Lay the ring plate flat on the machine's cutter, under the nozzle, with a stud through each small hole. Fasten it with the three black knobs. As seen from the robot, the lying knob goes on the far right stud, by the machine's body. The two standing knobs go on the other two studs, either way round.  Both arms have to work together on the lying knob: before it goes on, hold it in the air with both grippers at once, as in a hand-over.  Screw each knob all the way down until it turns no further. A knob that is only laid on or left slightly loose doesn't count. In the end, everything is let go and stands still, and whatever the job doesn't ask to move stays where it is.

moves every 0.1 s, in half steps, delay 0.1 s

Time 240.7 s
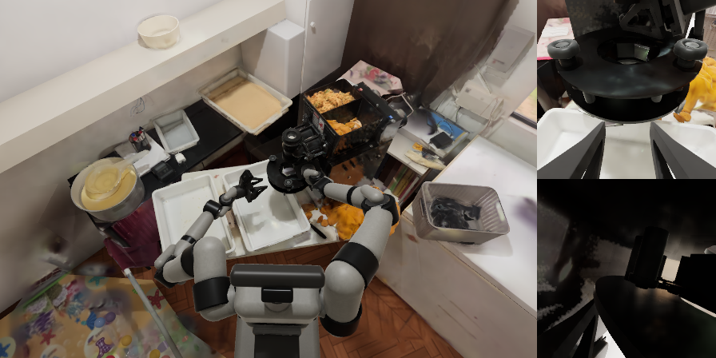C557 R529754444498541591407532483047e567678341 L485765419585524547548499412039e412731316

R504498498498480499500
R501498498500478500500
R503498499501480498500
R501498498501488498480
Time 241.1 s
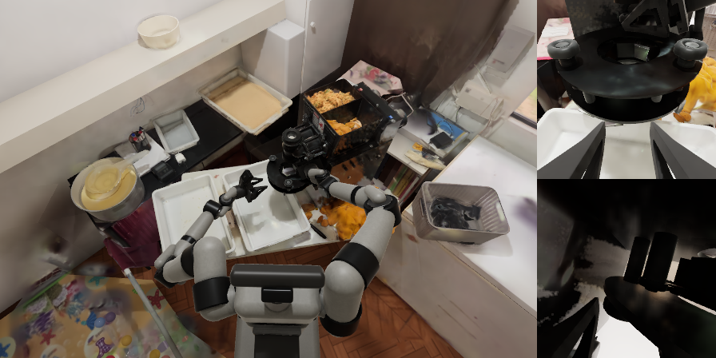C557 R530754444486542590410532471047e568678340 L485765419585524547548499412039e412731316

R499498497500494500480
R499500497500496500490
R499500497500498500491
R498500499500498500491
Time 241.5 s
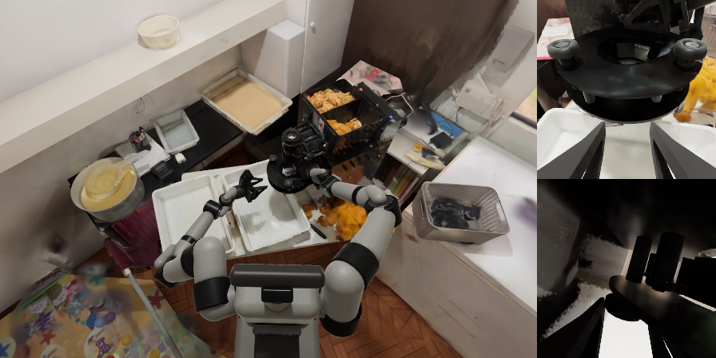C557 R530754444485542589410532470037e568677340 L485765419585524547548499412039e412731316

R498500499500498500491
R500502500501506498490
R500502500501514498490
R503502499501520498490
R500502500502522501490
